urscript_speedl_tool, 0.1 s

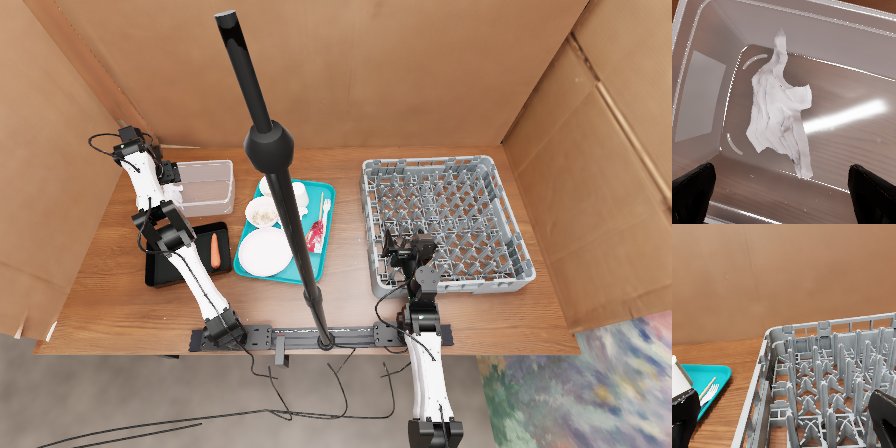R 209 811 411, -10 3 99, 98 15 10, 92. L -564 873 632, -18 94 30, 93 6 35, 77. Camera 1018, 1 88 48, 100 -1 0

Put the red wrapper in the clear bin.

speedl(in_tool([0.000, 0.000, 0.000, 0.00, 0.00, 0.00]), a=5) # right
rq_move(2) # right
speedl(in_tool([-0.078, 0.141, -0.010, -0.04, -0.08, 0.14]), a=5) # left
rq_move(42) # left
